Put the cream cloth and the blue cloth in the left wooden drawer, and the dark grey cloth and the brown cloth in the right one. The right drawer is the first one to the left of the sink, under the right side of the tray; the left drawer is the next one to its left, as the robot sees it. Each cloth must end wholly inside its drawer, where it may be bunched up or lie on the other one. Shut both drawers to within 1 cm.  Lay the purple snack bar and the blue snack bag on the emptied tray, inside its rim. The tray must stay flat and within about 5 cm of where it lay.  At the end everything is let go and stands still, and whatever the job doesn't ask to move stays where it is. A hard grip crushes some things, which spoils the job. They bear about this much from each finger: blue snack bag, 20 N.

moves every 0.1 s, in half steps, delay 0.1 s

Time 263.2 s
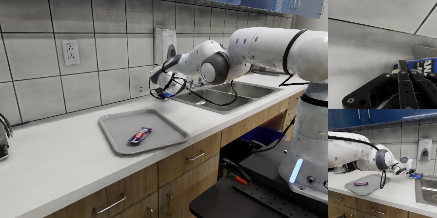C519 R494591590460560569571473565000e559528445

R507504492
R504508491
R504512491
R505514493
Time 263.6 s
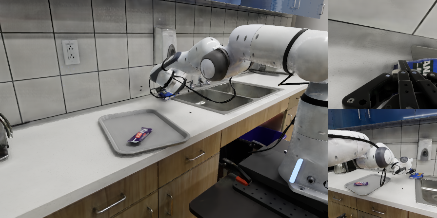C519 R494590590460560570572473564000e558525445

R504510495
R504508498
R503504501
hold
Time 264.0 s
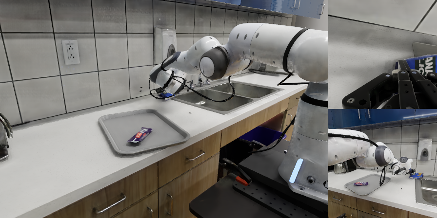C519 R495591589461561569572473564000e557523445

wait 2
R498488496
R497474490
R508460489499504503500
R518448491498506505500
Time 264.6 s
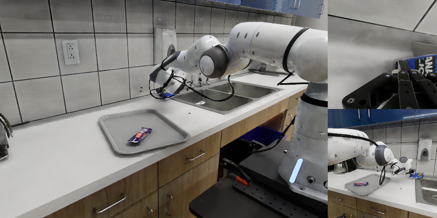C519 R495590588462560570572472564000e557521445

R545448504496508509500
R568454514493512513500
R565466516492510511500
R574474521492512511500
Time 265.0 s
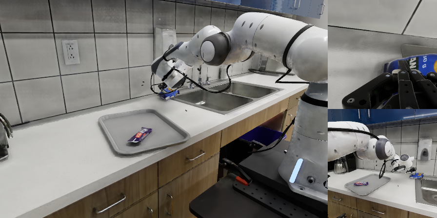C519 R501584589462559571576476560000e558512446

R574478521493512513500
R556484516495510512500
R564486523495512512500
R570488531496514513500
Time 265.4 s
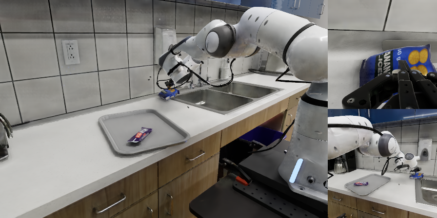C519 R510582592463559572581482556000e563508448

R557492527495512512500
R563498535496512513500
R566504540495514516500
R551504539495512516500
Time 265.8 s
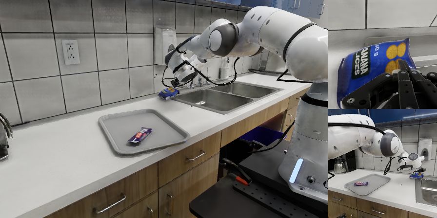C519 R521581596466559573585486551000e567507450

R551510543496512518500
R545514544498512517500
R542518546499512516500
R529516539499510512500
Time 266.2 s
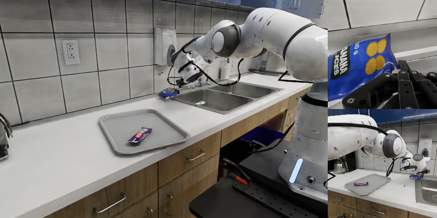C519 R530583600467559573589493546000e570509452

R513520534500506509500
R501522529501502506500
R492524524
R490522521
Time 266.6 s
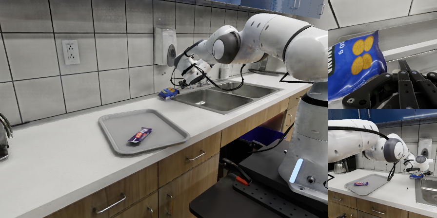C519 R534585603468559574590496543000e572514453

R489520519
R489516517
R489516517
R489516517
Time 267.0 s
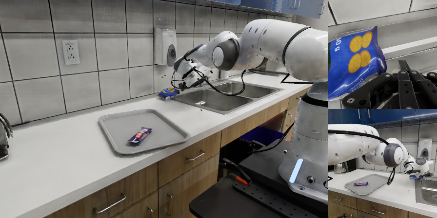C519 R534589604468559574590496543000e572520452

R488514515
R489508513
R488504511
R487498509
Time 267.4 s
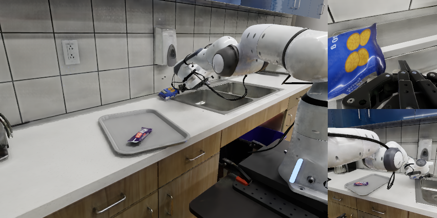C519 R534591604468559574591496542000e572524452

R488496508
R488498508
R491494509
R491488509
